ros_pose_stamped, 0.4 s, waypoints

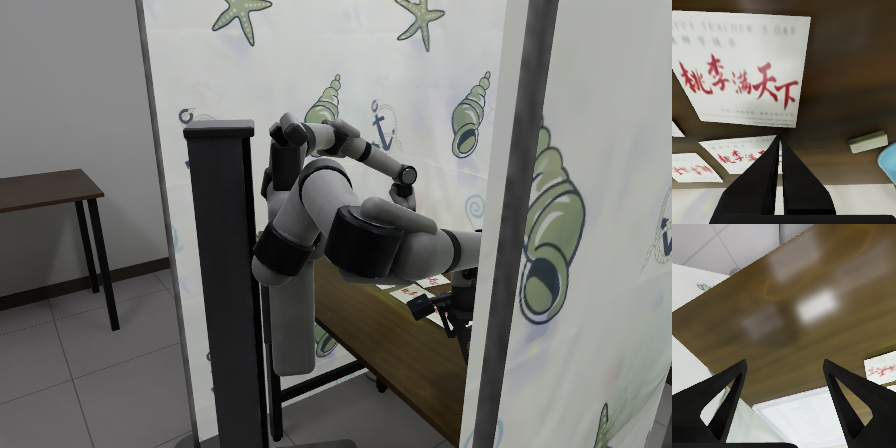R 342 -214 80, -2 -1 -100, 2 100 -1, 89. L 438 412 16, 9 -4 -100, -20 98 -6, 3. Base. Camera -22 -947 616, 15 93 -34, 99 -16 0
right_pose: {position: {x: 0.3420, y: -0.2144, z: 0.0796}, orientation: {x: -0.011, y: -1.000, z: 0.007, w: 0.008}}
right_gripper: {position: 0.0890}
left_pose: {position: {x: 0.4377, y: 0.4118, z: 0.0156}, orientation: {x: -0.099, y: 0.994, z: -0.024, w: 0.042}}
left_gripper: {position: 0.0027}
base: {forward: 0.0000, left: 0.0000, turn_left: 0.000}

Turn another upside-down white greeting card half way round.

right_pose: {position: {x: 0.3419, y: -0.2143, z: 0.0793}, orientation: {x: -0.011, y: -1.000, z: 0.008, w: 0.008}}
left_pose: {position: {x: 0.4360, y: 0.4102, z: 0.0117}, orientation: {x: -0.098, y: 0.994, z: -0.023, w: 0.037}}
left_gripper: {position: 0.0019}
base: {forward: -0.0001, left: 0.0000, turn_left: 0.001}
